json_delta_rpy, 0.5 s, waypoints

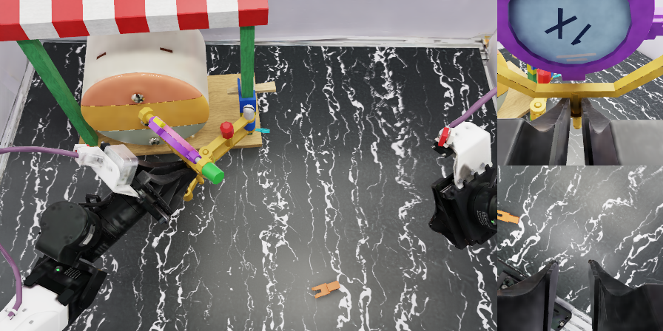R 228 -278 232, 48 33 -81, 59 -81 1, 31. L 289 113 240, 72 -68 12, -69 -70 20, 11. Camera -7 10 853, 44 1 -90, 3 -100 0

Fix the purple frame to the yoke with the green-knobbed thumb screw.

{"right": {"position": {"x": -0.1, "y": 0.0, "z": 0.1}}, "left": {"position": {"x": 0.0, "y": 25.6, "z": -18.5}, "rotation": {"roll": 10.7, "pitch": -7.4, "yaw": -6.0}, "grip": 0.00}}
